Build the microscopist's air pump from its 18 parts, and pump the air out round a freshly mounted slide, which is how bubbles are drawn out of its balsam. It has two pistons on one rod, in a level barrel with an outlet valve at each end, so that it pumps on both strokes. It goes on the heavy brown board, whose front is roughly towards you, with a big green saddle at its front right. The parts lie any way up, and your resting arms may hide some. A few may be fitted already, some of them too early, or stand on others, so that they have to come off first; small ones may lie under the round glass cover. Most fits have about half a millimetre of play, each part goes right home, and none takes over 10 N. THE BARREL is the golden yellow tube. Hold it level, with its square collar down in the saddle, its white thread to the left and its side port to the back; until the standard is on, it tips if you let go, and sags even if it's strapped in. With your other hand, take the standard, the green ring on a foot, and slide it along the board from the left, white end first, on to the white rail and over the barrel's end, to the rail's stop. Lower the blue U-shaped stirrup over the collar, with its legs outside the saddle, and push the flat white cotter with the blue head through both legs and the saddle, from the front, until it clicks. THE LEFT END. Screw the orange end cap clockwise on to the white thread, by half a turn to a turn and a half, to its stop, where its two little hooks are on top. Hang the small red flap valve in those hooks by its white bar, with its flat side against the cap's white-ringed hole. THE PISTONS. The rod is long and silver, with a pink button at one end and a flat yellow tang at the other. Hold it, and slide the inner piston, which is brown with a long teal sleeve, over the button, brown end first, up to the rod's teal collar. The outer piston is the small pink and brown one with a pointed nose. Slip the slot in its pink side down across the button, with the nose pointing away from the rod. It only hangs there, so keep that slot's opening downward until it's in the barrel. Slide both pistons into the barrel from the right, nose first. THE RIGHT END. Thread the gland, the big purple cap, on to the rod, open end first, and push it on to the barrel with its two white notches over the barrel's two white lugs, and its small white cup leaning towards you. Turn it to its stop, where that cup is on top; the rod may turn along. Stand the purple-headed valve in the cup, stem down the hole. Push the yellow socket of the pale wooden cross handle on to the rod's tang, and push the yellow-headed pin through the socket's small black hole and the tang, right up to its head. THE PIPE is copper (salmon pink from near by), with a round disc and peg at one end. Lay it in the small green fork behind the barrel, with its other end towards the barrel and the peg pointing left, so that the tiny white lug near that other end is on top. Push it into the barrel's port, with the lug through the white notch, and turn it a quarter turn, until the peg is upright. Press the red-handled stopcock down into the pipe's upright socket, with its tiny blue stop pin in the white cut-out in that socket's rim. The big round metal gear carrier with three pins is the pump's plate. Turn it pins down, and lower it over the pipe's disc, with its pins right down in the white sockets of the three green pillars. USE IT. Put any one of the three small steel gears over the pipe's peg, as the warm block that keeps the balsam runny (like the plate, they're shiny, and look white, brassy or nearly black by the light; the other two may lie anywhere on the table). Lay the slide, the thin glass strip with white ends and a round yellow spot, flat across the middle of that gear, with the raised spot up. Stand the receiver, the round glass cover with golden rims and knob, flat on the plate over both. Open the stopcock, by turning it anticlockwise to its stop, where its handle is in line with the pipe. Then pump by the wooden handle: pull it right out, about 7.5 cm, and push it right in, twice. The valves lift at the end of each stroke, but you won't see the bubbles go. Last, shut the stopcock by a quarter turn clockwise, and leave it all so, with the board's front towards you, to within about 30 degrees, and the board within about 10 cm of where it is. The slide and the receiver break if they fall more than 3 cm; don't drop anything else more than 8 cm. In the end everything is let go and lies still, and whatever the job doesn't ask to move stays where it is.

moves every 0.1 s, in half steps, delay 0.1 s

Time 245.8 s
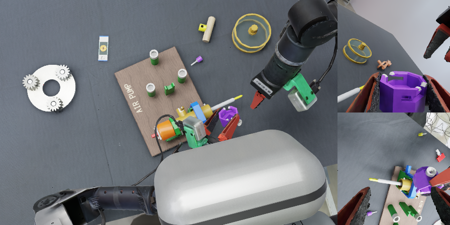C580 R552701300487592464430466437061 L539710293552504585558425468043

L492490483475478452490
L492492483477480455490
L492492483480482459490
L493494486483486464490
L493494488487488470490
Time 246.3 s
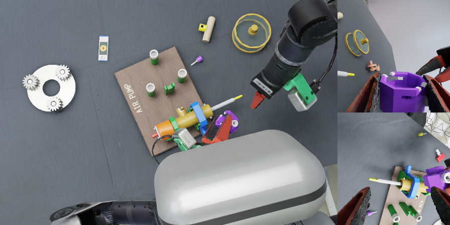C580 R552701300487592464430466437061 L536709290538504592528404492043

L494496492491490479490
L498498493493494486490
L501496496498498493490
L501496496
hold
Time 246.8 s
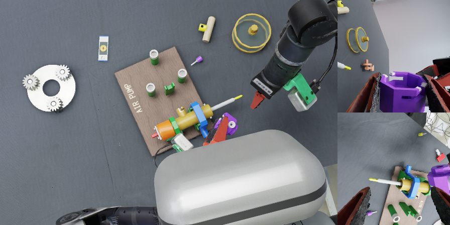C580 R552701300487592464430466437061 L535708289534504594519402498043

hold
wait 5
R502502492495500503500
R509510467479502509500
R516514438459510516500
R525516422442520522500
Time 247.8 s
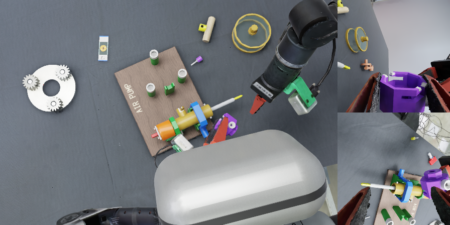C580 R552702293480585452433452443061 L535708288534504594518402498043

R528506416434532530500
R526496424430544531500
R527488445430556529500
R526490474438564525500
R530496497446570517500
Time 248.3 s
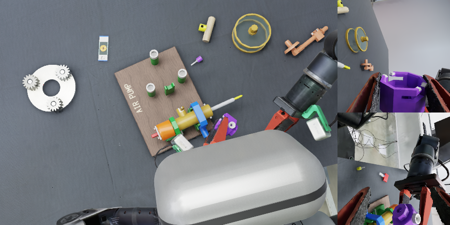C580 R555698276438536431445417506061 L535708288534504594518402498043

R533506515455568507500
R539514523465560499500
R538518522474548495500
R527516513485530494500
R515510504493512496500
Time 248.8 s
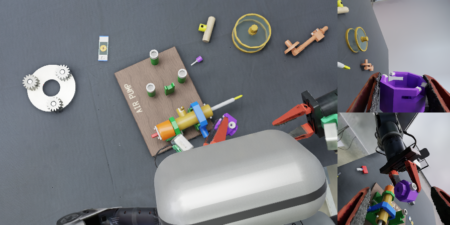C580 R561700281411518459461423550061 L535708288534504594518402498043

R508504500
R504502501
R503502503
R504502501
R504502501
R504502501
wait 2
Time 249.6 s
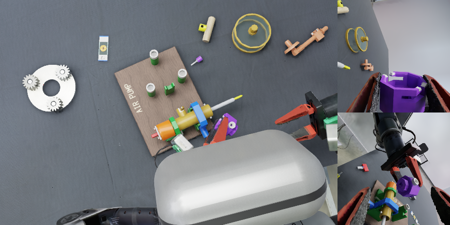C580 R562700281410518459461423551061 L535708288534504594518402498043

hold
R498506501501502498500
R492520500498506493500
R485538500495510488500
R476554496490512485500
R469566494488516484500
R462572488485520486500
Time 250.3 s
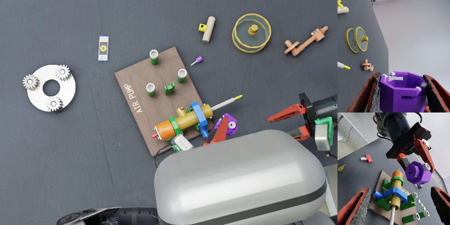C580 R559711283408526470460431560061 L535708288534504594518402498043

R457570484483522487500
R453566481482526491500
R451556481480530497500
R452544479479530503500
R452530477479532509500
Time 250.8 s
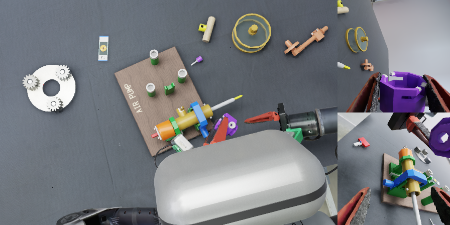C580 R549726283405531492475444579061 L535708288534504594518402498043

R454516478476534512500
R459502477476532519500
R466494481478528521500
R472488480480524520500
R479486484485522519500
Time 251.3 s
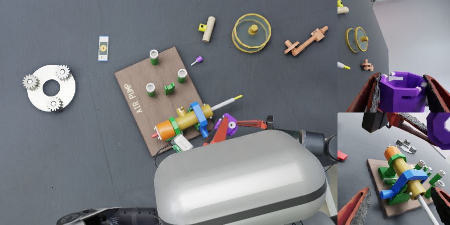C580 R541728281403519516506458590061 L535708288534504594518402498043

R483486485485516517500
R489490489491508510500
R491492494497504505500
R495494497
R495496497
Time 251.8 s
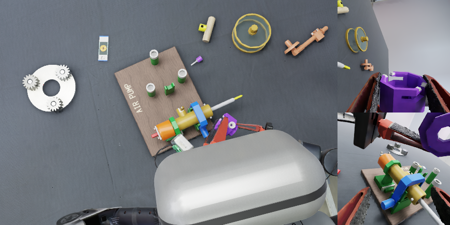C580 R540726279404514523517465592061 L535708288534504594518402498043

R495494497
R494494498
R496496499
hold
R498494499497504505500
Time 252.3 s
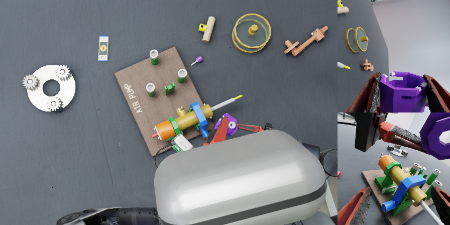C580 R539726279403513523517465592061 L535708288534504594518402498043

R496482501487516517500
R497466497477530531500
R504450491469538546500
R516440486465540555500
R523446483470534550500
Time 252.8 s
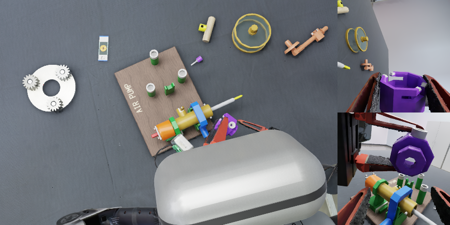C580 R541715280413490548549493587061 L535708288534504594518402498043

R519464484479520534500
R507488489490506514500
hold
hold
hold
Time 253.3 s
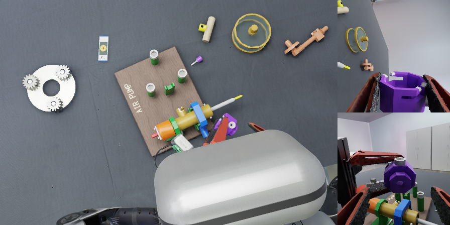C580 R543710278420482556556509582061 L535708288534504594518402498043

hold
R495500505
R487498509
R482494512
R482492514
R487492509
R490494508
R489496510
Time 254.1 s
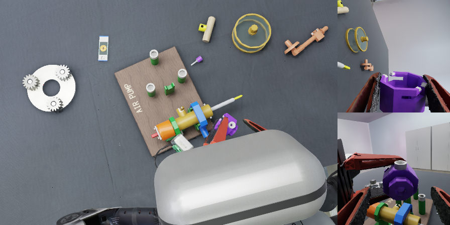C580 R540710281420482557556509582061 L535708288534504594518402498043

R487494509
R487494509
R490494508
R490496508
R492496506
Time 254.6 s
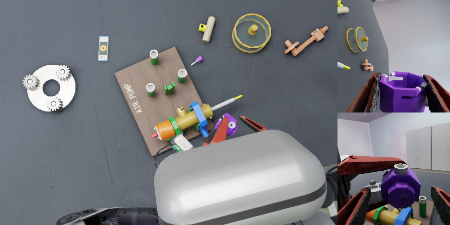C580 R538709282420482557556509582061 L535708288534504594518402498043

R492496506502500499500
R494498507
R495496505
R495496505
R495498505
